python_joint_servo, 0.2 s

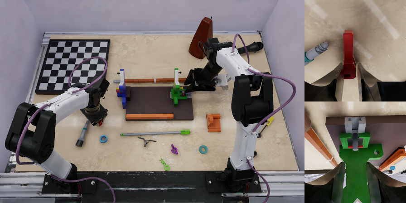R joints 9 117 92 -64 -18 98, 377 -159 77, -4 31 -95, -100 -2 4, 35. L joints -22 92 52 -45 -15 -64, 248 221 21, 16 21 -96, 70 -72 -4, 20. Camera -165 -13 957, 48 1 -88, 0 -100 -1
right.servo_j([0.152, 2.035, 1.600, -1.119, -0.315, 1.710])
right.gripper.move(0.035)
left.servo_j([-0.376, 1.607, 0.910, -0.791, -0.259, -1.122])
left.gripper.move(0.020)

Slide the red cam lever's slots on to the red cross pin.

right.gripper.move(0.034)
left.servo_j([-0.378, 1.559, 0.979, -0.886, -0.256, -1.124])
left.gripper.move(0.007)
